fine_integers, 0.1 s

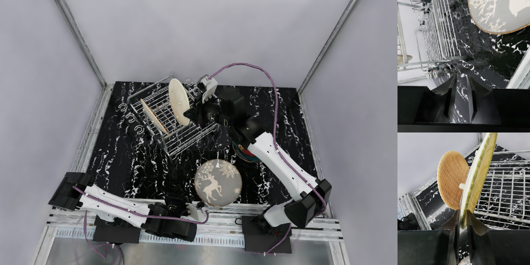R 307 32 372, 50 82 -26, 79 -56 -26, 6. L 98 58 149, 81 -33 -49, -56 -19 -81, 15. Camera -144 -25 994, 51 2 -86, 5 -100 1
30749,3179,37164,-19014,-7496,-12450,616,9768,5775,14890,-17201,16965,-13131,1547

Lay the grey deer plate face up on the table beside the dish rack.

31864,5734,39334,-16748,-7197,-12315,0,8149,2982,13536,-15733,18651,-12321,1479
